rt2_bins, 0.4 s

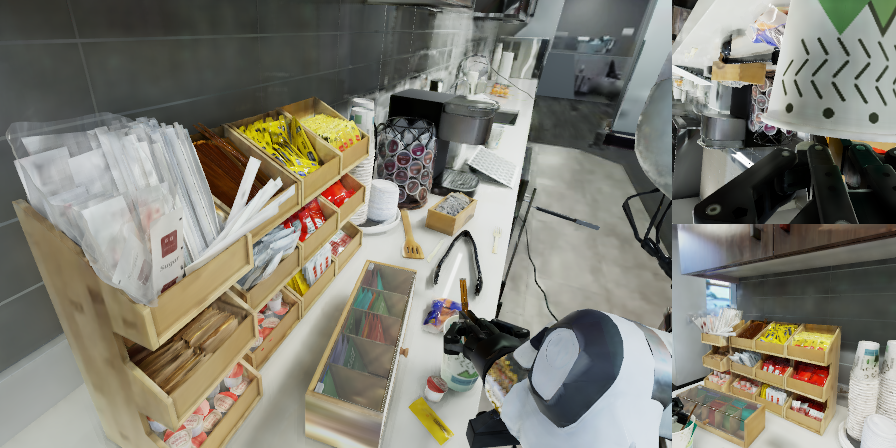R 405 86 123, 49 -82 -29, 84 53 -10, 11. Camera 376 625 559, 42 -77 -48, -87 -50 5

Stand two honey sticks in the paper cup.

0 129 128 128 128 127 128 172
